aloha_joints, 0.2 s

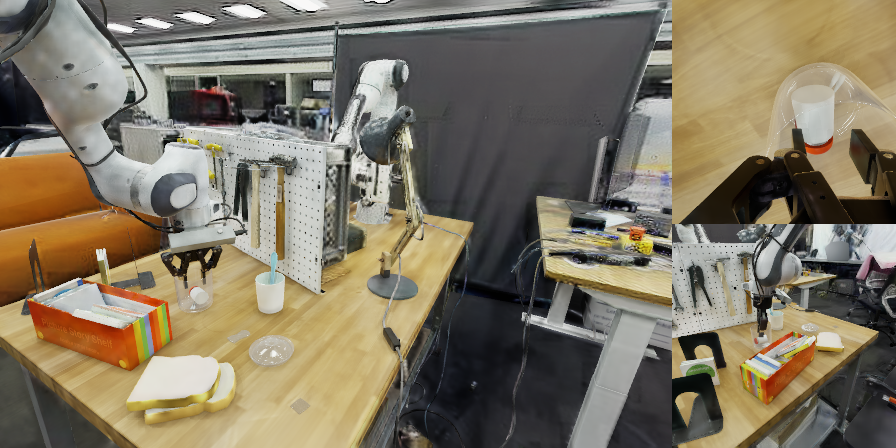R joints 6 44 10 -102 0 151 -51, 646 196 70, 6 12 -99, -89 45 0, 38. Camera 161 -475 481, 83 46 -31, 50 -87 4
[0.110, 0.766, 0.172, -1.786, -0.007, 2.641, -0.887, 0.43]

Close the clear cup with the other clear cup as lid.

[0.105, 0.769, 0.180, -1.781, -0.003, 2.632, -0.892, 0.43]
